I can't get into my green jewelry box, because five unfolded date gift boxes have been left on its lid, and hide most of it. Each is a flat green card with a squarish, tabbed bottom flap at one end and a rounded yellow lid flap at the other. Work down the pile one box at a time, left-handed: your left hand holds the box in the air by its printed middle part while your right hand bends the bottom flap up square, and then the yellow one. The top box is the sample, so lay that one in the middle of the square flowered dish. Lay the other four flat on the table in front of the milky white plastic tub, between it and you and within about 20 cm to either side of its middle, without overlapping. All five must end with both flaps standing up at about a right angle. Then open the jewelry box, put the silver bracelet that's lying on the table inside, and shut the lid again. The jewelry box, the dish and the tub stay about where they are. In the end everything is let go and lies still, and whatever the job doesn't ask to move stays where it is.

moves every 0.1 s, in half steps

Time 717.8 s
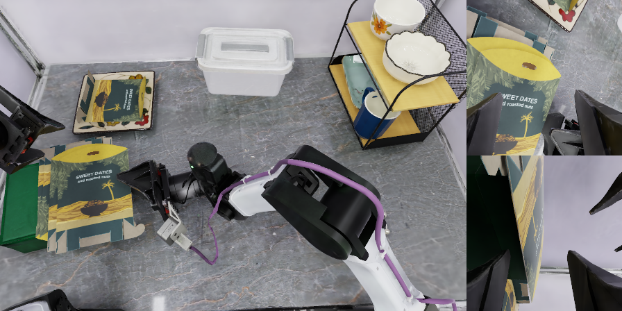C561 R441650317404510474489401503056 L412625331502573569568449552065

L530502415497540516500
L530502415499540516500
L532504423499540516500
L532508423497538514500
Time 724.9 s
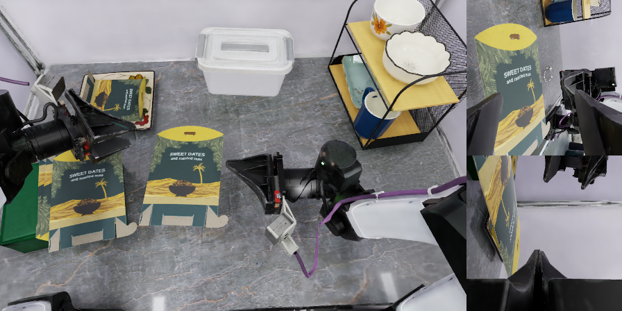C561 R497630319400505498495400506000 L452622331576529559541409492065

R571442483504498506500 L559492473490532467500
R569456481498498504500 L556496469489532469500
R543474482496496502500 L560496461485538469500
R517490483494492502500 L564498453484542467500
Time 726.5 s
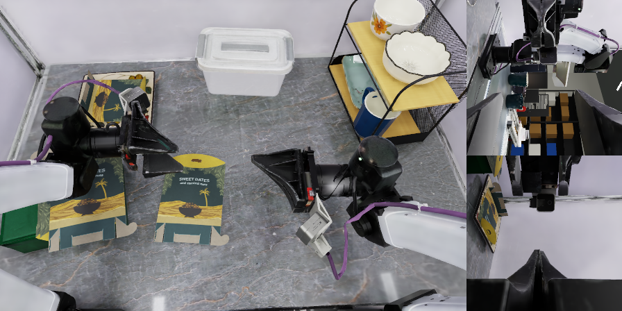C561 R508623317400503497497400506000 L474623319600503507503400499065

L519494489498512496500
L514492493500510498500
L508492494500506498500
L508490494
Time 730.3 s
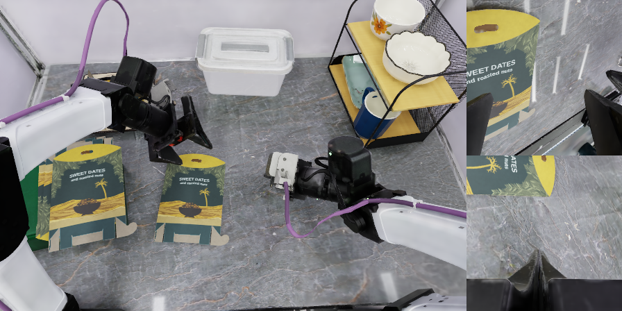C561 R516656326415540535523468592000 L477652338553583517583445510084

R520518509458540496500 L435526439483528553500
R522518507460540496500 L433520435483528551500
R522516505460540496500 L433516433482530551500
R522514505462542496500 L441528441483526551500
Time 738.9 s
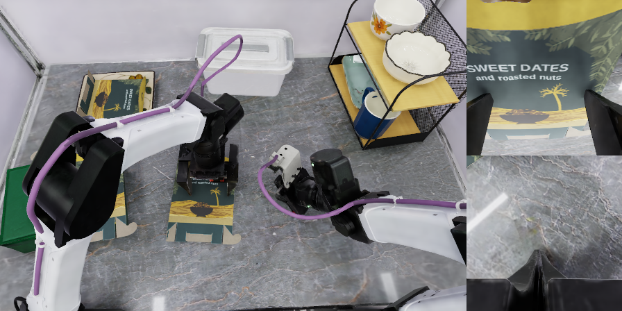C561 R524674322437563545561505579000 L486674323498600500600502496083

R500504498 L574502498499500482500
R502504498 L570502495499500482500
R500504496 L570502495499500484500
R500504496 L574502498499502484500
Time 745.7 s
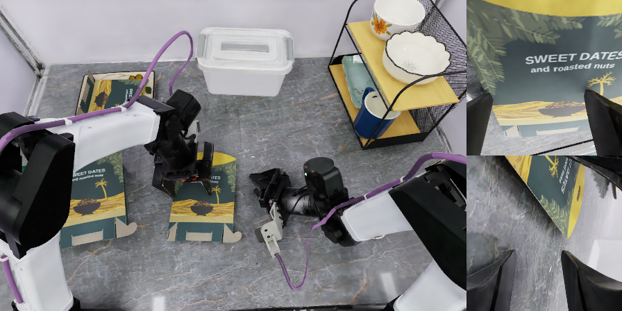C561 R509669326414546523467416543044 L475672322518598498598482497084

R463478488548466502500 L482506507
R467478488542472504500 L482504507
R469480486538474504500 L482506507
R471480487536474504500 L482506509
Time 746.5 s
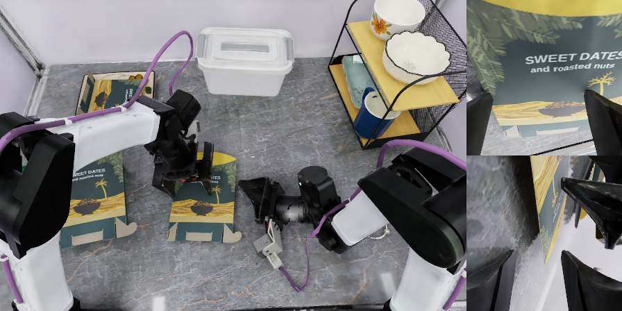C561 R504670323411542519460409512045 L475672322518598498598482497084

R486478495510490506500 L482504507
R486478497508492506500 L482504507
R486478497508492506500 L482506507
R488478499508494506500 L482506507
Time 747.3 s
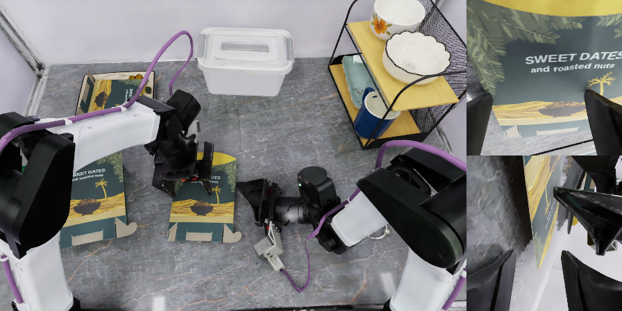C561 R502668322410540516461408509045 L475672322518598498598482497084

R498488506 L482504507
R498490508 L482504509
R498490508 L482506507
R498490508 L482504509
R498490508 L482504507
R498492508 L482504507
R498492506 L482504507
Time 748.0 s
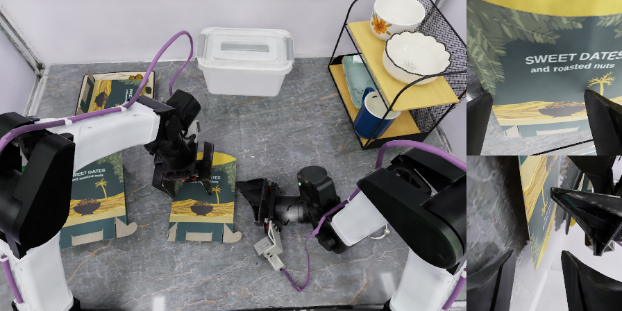C561 R502668322409539515462408508045 L475672322518598498598482497084

R498494504 L482506507
L482506507
L482506507
L482506507
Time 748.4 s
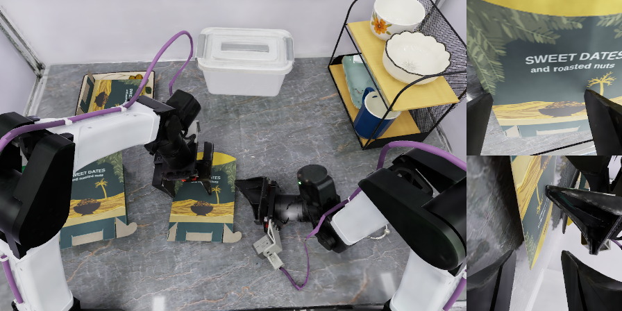C561 R501667323409538516462408507045 L475672322518598498598482497084

L482504507
R502504498 L482506507
R502504498 L482506507
R502504498 L482506507
R496508498 L482504507
R490510500498498496500 L482504507
R482514499 L482504507
R474516501498498494500 L482504507
R472522499496498494500 L482504507
R476528499494500492500 L482506507
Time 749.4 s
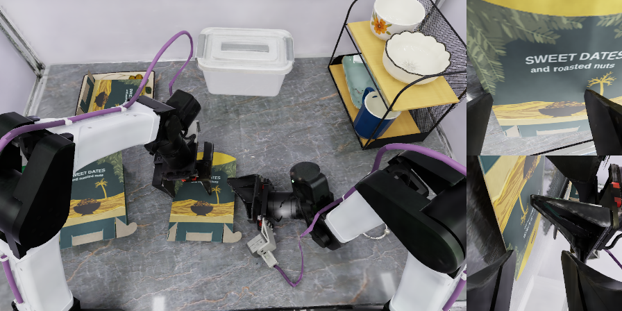C561 R496664323408536514464407502045 L475672322518598498598482497084

R482534501492504492500 L482504509
R492538500490506490500 L482506507
R494538500488506489500 L482504507
R494534502488506491500 L482506509
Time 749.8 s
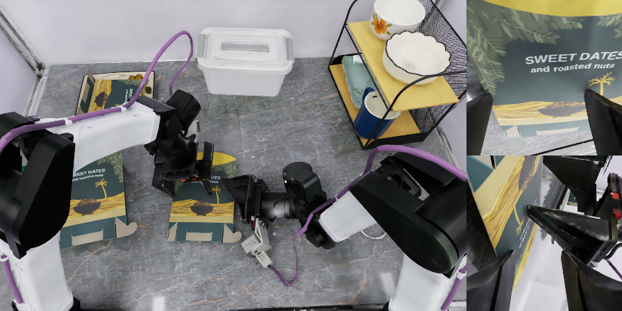C561 R493664323408537513463407501045 L475672322518598498598482497084

R492534504488506491500 L482506507
R488534501488506491500 L482506507
R492538502488506491500 L482506507
R498538500488506491500 L482504507
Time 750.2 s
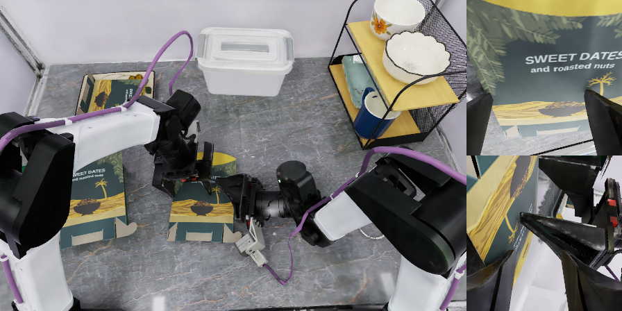C561 R491664323408537513462407501045 L475672322518598498598482497084

R506538500488506491500 L482504509
R508536500488506491500 L482506507
R508534500488506493500 L482504507
R508532500488506493500 L482506507
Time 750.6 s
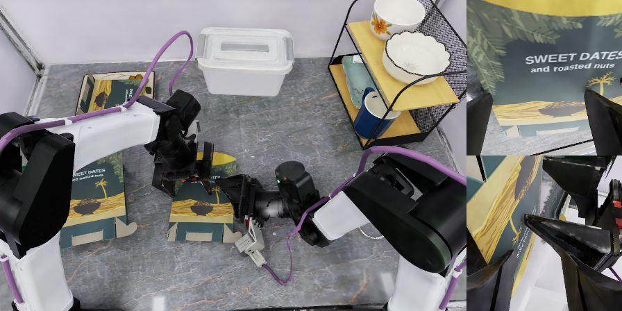C561 R491665323408538512462408502045 L475672322518598498598482497084

R506528500490506494500 L482506507
R506520500492504496500 L482506507
R504512500496504496500 L482506507
R504512500 L482506507
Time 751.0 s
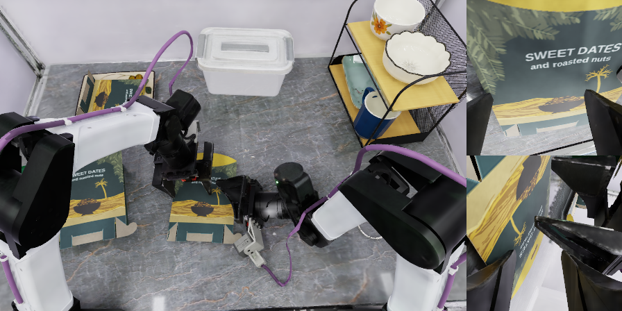C561 R491668323409540513460408505045 L475672322518598498598482497084

R504510500 L482506507
R504508500 L482506507
R504506498 L482506507
R502506498 L482506507
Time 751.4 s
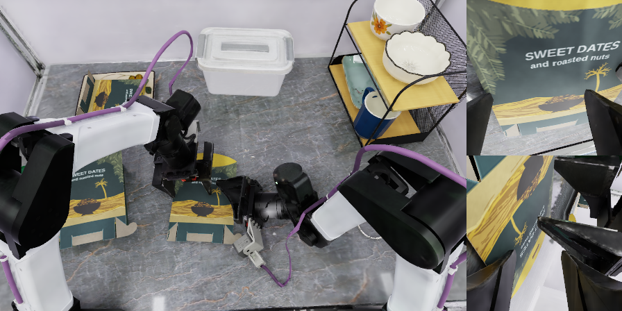C561 R491668323410541513460409506045 L475672322518598498598482497084

R502504498 L482506507
R502504498 L482506507
L482506507
L482506507
L482506507
R512500499 L482506507
R524500497 L482506507
R530502495 L482506507
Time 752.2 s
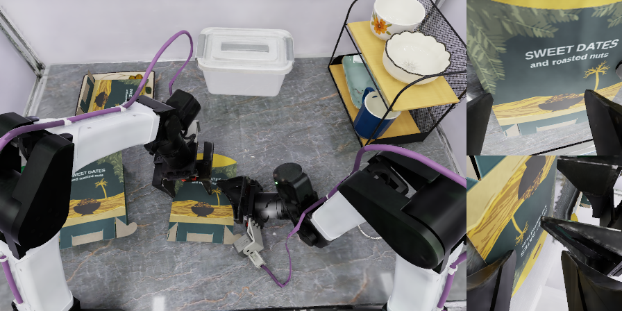C561 R491669323410541514459409506045 L475672322518598498598482497084

R536502494 L482506507
R536500492500500500500 L482506507
R530500491 L482508507
R530500491 L482508507
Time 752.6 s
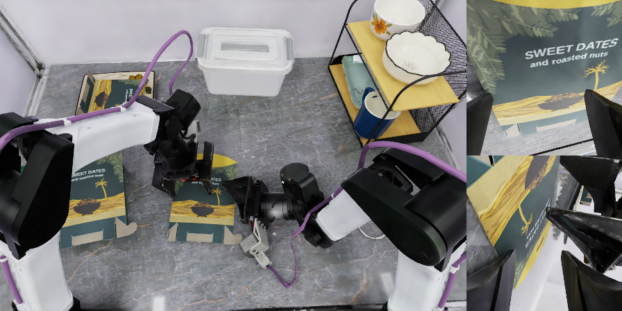C561 R494669323410541513460409506044 L475671322518598498598482497084

R532500492 L482508507
R536500492 L482508509
R534500492 L482508507
R528500491 L482508507
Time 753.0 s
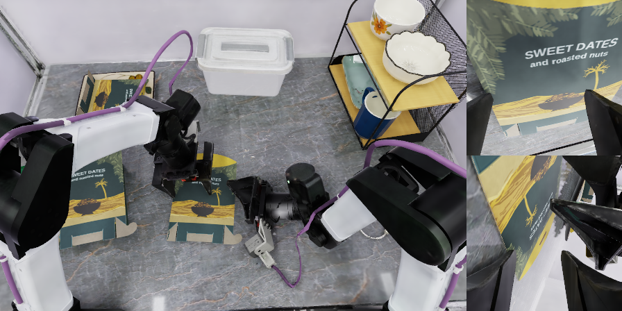C561 R497669323410541514460409507044 L475672322518598498598482496084

R520500491 L482508507
R514496493 L482506509
R510494492 L482506507
R510494492 L482506507
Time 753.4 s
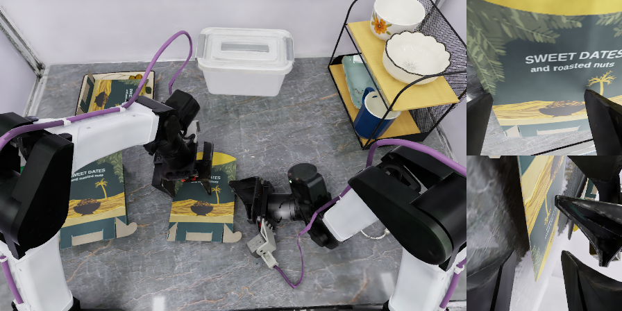C561 R499670323410541514459409508044 L475672322519598498598481496084

R510494492 L484506507
R508494492 L484506507
R504494494 L482506507
R498494496 L482506507
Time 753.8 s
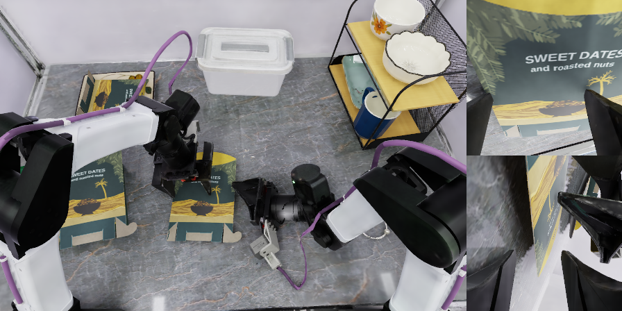C561 R500670323411542514458409508044 L475672322519598498598481496084

R496494496 L484506507
R496494498 L484506507
R496494498 L482506507
R496494498 L484506507
R496494500 L484506507
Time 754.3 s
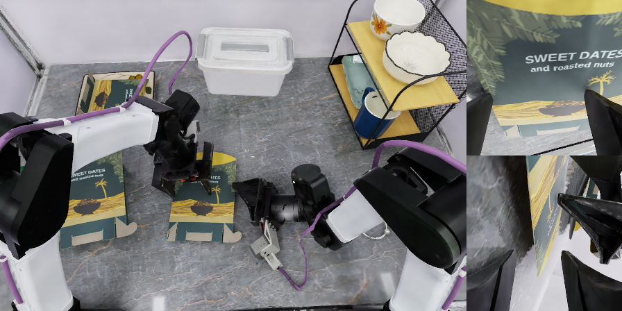C561 R500670322410542514458409508044 L475672322519598498598481496084

R496494500 L482506507
R498494500 L484506507
R498494502 L484506507
R498494502 L484506507
R498494504 L482506507
R498494504 L482506507
R498494504 L482506507
R498494504 L484506507
R498494502 L484506507
R498496502 L484506507
R498496502 L482506507
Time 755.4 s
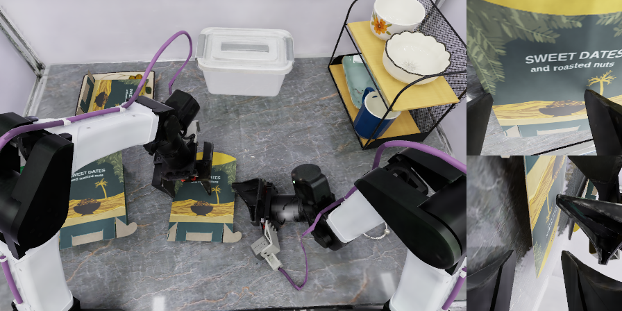C561 R500669322410542513459409507045 L475672322519598498598481496084

R498498502 L484506507
R498498502 L484506507
R492498502 L484506507
R486498503 L482506507
R480498503 L482506507
R478500505 L482506507
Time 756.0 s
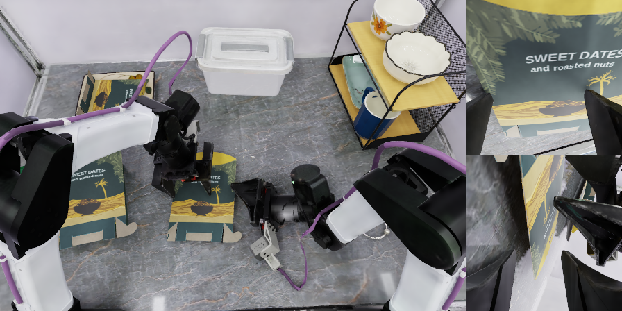C561 R499669321410541512459409507045 L475672322519598498598481496084

R474500509 L484506507
R473500517 L484506507
R473502519 L484506507
R475506519 L482506507
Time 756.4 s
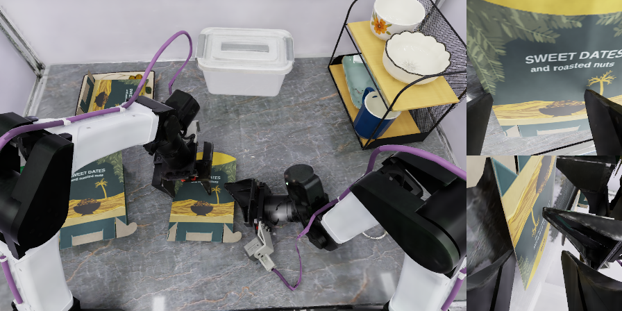C561 R496667321409540512460409506045 L475672322519598498598481496084

R479512515 L482506507
R481514515498504498500 L482506507
R481514515 L484506507
R481514515 L484506507
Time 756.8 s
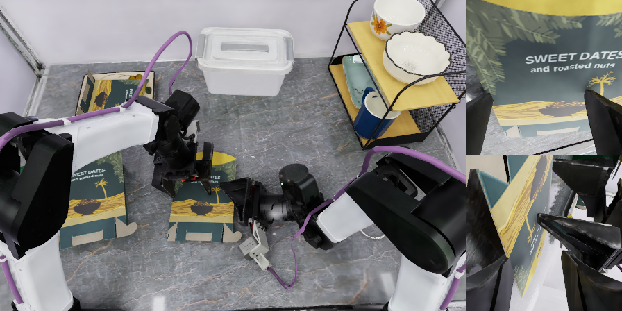C561 R493667322409540512460408505045 L475672322519598498598481496084

R485514513 L484506507
R489514513498504496500 L484506507
R493514514498506496500 L484506507
R493514514498506496500 L484506507
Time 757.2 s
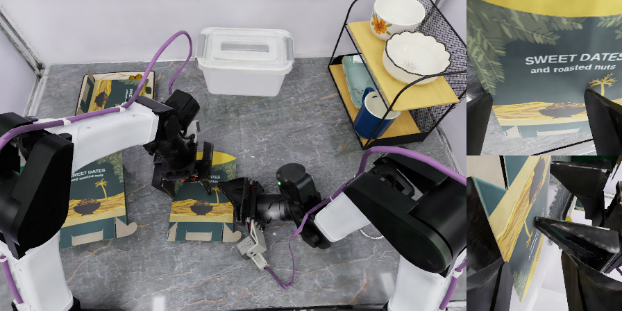C561 R492667322409540511461408505045 L475672322519598498598481496084

R495516512498506496500 L484506507
R495516512498506496500 L482506507
R498514510 L484506507
R500510506 L484506507
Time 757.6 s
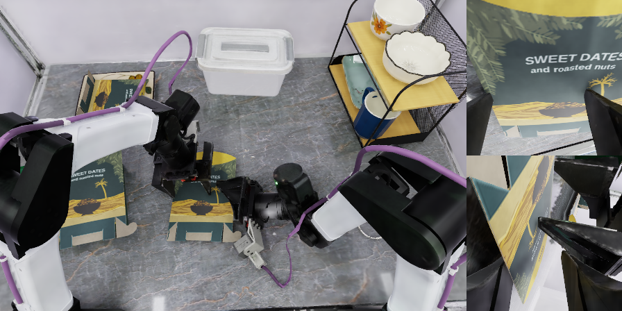C561 R491668323410541513459409506045 L475672322519598498598481496084

R500506504 L484506507
L484506507
L484506507
L484506507
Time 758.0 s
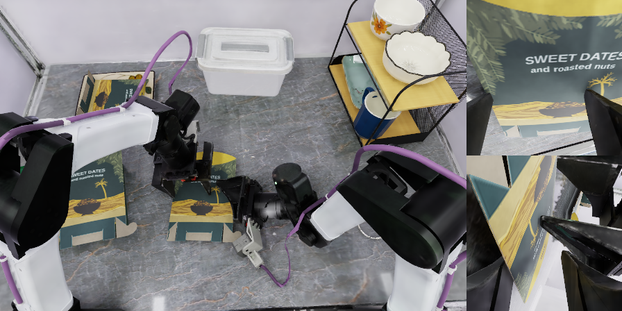C561 R491669324410541514459409507045 L475672322519598498598481496084

L484506507
L484506507
L488496505502502502500
L494486504
L492466502502502492500
L492444502501500484500
R500498498 L486418501501500472500
R500494498 L482396501502498462500
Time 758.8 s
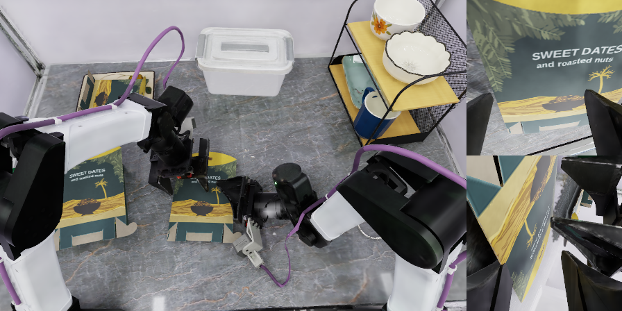C561 R491669323410542514459409507045 L473669324524597499597476498084

R500494498 L490404496502502466500
R498486498 L496408490500502464500
R498480500 L501420484498504464500
R496474500 L499422484496504464500
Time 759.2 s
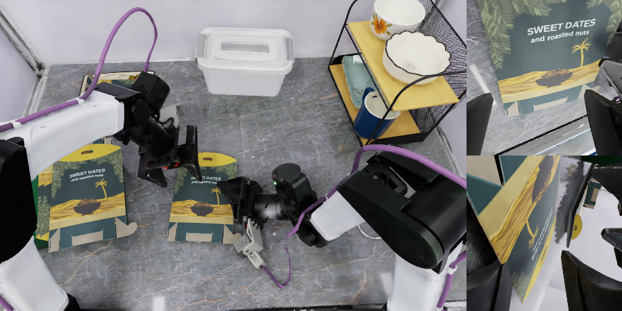C561 R491670323411543513458410508045 L471659325537593501593463499084

R496474500 L499432486497502472500
R496470502 L503432486499504474500
R496468504 L505436486501504474500
R496466506504500504500 L503436486501504474500
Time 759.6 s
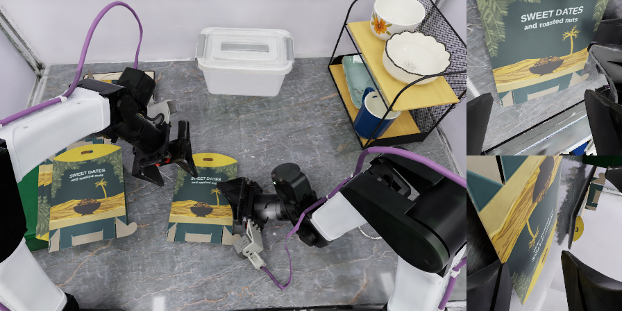C561 R491669322411544512457410509045 L470655324545589500589455500084

R496466506506500506500 L500438490501502476500
R496466506506500506500 L503440488501502478500
R496466506506500506500 L505444486501504478500
R496464506506500506500 L503442486501504478500
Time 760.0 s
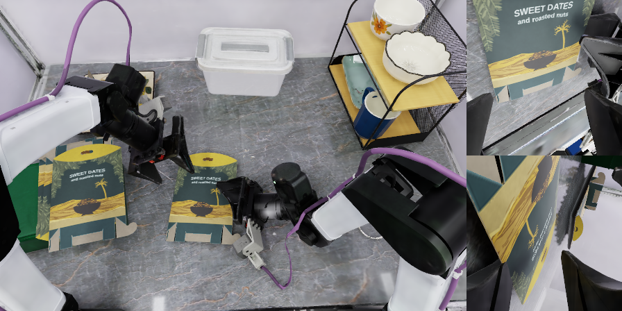C561 R491669322411544512457410509045 L469652325550587500586450501084

R496464506506500506500 L503444488501502480500
R496466506506500506500 L505450488501502482500
R496470506506500504500 L507456488501504486500
R496470506506500504500 L507458488503504488500
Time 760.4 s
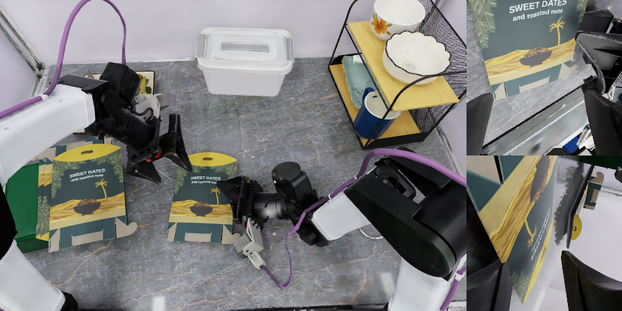C561 R491668322411544512457410509045 L468650324553585500585447501084

R496470506506500504500 L507460488503504488500
R496472506506500504500 L506460490503502488500
R496482504 L504464492502502490500
R500496502 L504474496502502494500
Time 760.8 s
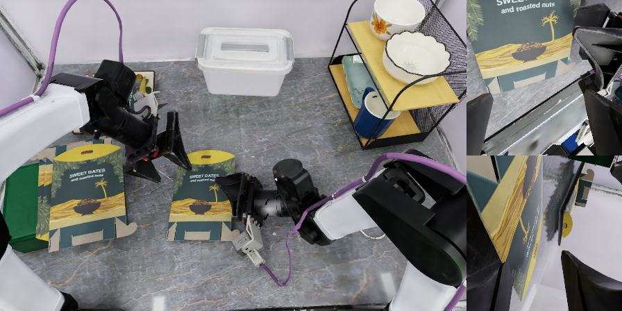C561 R491664323410541514459409507045 L469646323556583500583444500084

L502488500
L502496504
L502498508
L502498508
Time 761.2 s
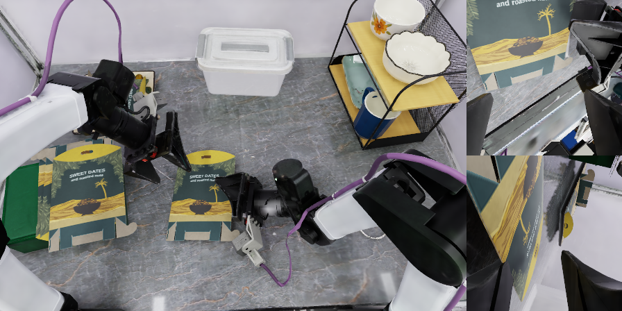C561 R491664323410542513459409507045 L469645322557582499582443500084

L502498510
L502500508
L502500506
L500504504
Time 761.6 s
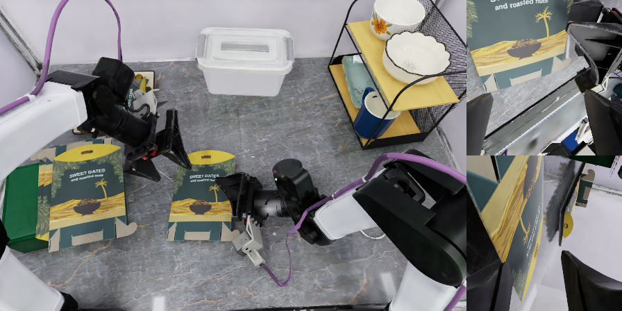C561 R491664323410542513459409507045 L469644323557582500582443499084

L500504502
L500504502
L500506502
L500504502
L500504502
L500504502
L500506500
L500506500
L500504500
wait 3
R498498500500498500460
R498494500500498500460
R498494498500498500468
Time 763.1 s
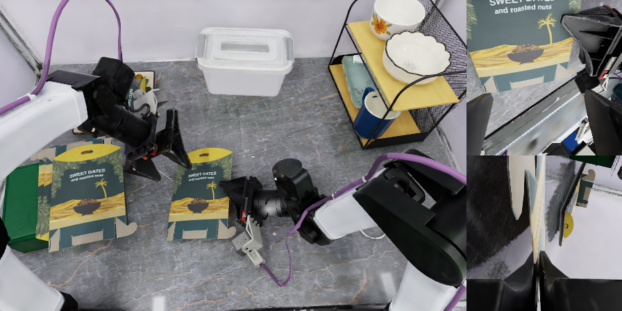C561 R491664323410542513459409507002 L469645323557582500582443499084

R498494498
R500498496
hold
hold
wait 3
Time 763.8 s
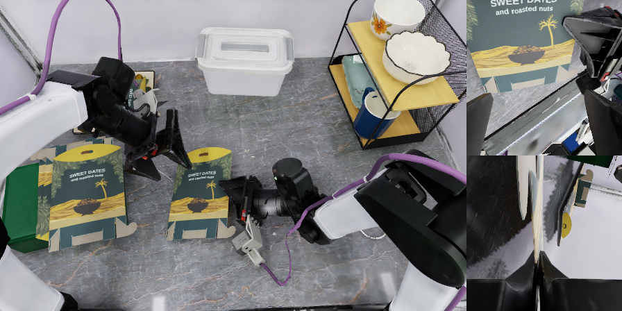C561 R490664323410541513459409507002 L469645323557582501582443499084

hold
hold
hold
R512480497 L496486496501496484482
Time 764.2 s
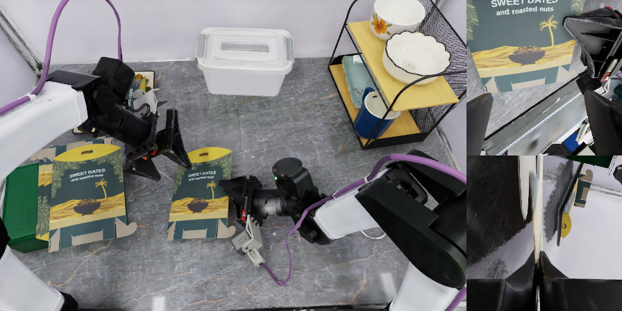C561 R490663323410541513459409507002 L469645323557582501582443499082

R524458497498500502499 L492470492502494468482
R538434494500498510499 L493456486500490452487
R554426495501500518499 L493436482503490442500
R547462490497498512499 L503436486508496450500
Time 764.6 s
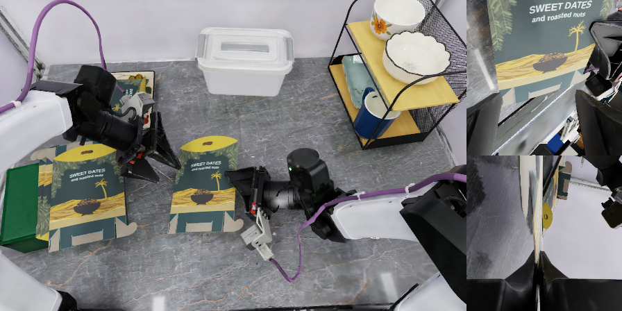C561 R495651324408535514465406504002 L466643323568573503573431506067

R547470482493496516499 L509432486510498450500
R547464478493494524499 L509434484511498448500
R547464480493496524499 L505444482508498452500
R547442484499496530499 L504440490508494450500
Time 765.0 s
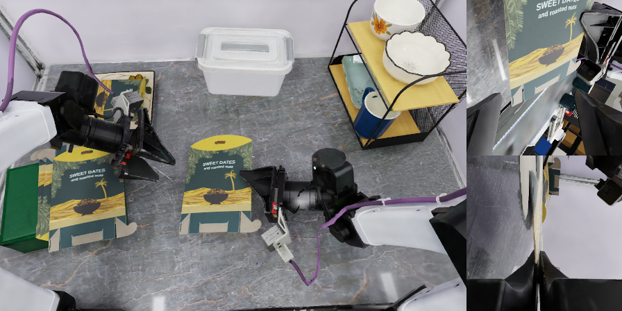C561 R503647322405528512472404507002 L465638322580559507559419507067

R543426486500494534499 L510436498513492447500
R535438488501496530499 L510444498510494454500
R527430489501496528499 L514444507512492453500
R515424489499494526499 L517442517515490449500
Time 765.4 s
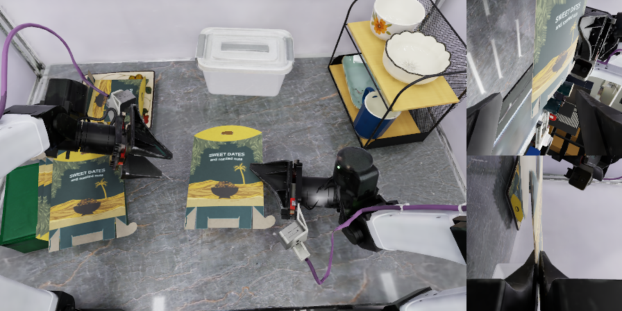C561 R507637321402515510486401505002 L466634323589544514544410508067

R510416490499496524499 L518440509515490445500
R506414494499498522499 L514430503515494443500
R496436498497500516499 L513420489517504445500
R486454503495502512499 L511414475518512449500
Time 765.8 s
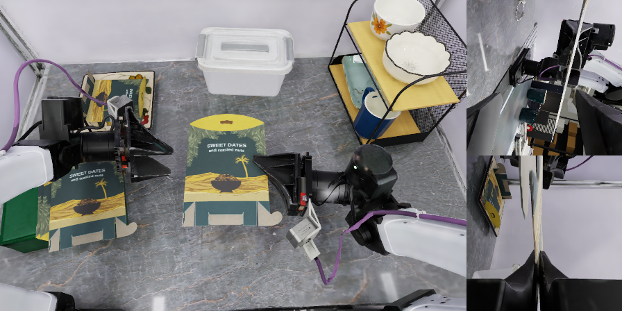C561 R508626319400506508494400504002 L469631323595524520522403510067

R476472509496502508499 L518422467518520459500
R471478513498504506499 L524432465518524467500
R475484515500506504499 L526444469517526477500
R487490519500510504499 L525462471513524483500
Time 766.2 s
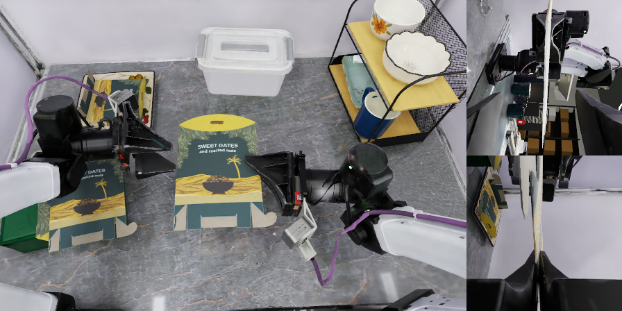C561 R504623317400504504496400505002 L471624321599508515508400503067

R495496524500510504499 L521480477507522488500
R499498524500512502499 L519490481502518490500
R499498524500510502499 L519494481502516492500
R499498522500510502499 L519494483504516494500
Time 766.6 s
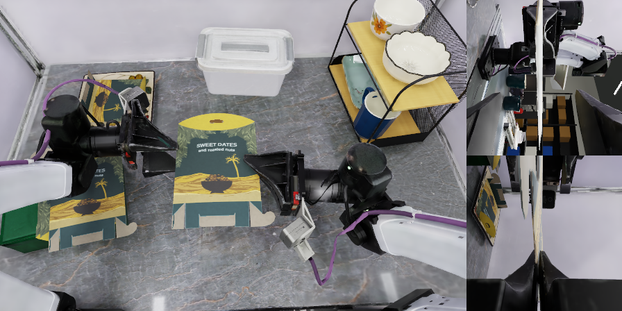C561 R504623318400504505496400505002 L474623320600504509504400502067

R499498522500510502499 L519494483504514494500
R499498518500508502499 L513494485504512496500
R499496514500506502499 L507494488504510496500
R500496506 L502494490504506498500
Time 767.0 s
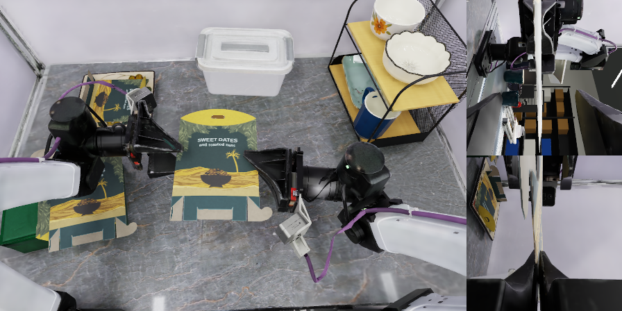C561 R503623320400504509497400505002 L476623319600502505502400502067

R500496502 L500494490504506498500
L500496492504506500500
L500496492504506500500
L500496492
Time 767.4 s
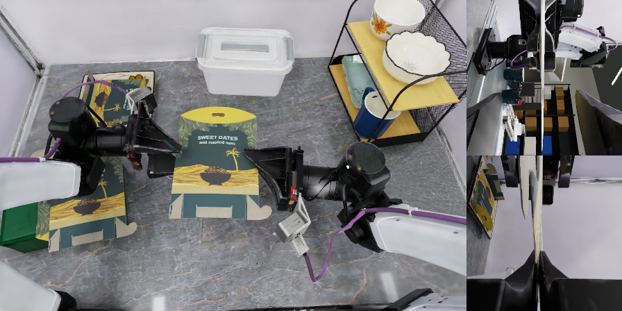C561 R503623320400503509498400505002 L476623319600502503502400501067

L500496496
L500496498
L500496500
L500494500
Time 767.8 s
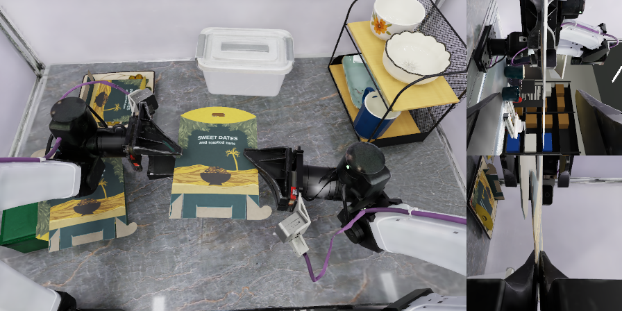C561 R503623320400503509498400505002 L476623318600502502502400501067

L500494502
L500492502
L500492502
L500492500
